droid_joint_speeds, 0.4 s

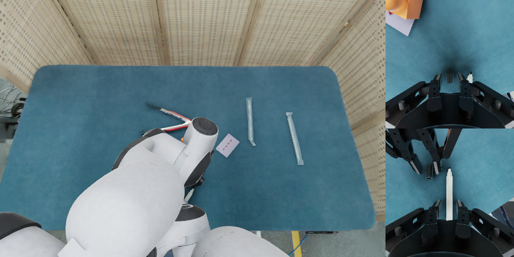R joints 31 12 17 -152 -63 154 92, 273 36 27, 29 -17 -94, -51 -86 0, 32. L joints -41 22 11 -133 -5 134 -41, 372 33 27, -29 18 -94, -51 -86 0, 32. Camera 248 2 856, 37 1 -93, 6 -100 2

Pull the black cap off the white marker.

[-0.01, -0.48, 0.16, -0.12, 0.81, -0.15, -0.69, 0.63, -0.02, -0.27, 0.04, 0.08, 0.08, -0.34, -0.06, 0.62]
